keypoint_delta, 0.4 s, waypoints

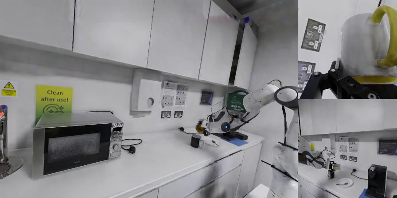R 545 340 1141, -10 36 93, 44 85 -29, 84. Camera 501, 1 10 100, 99 -12 0

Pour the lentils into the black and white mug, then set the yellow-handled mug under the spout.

R513470531514584475459511470
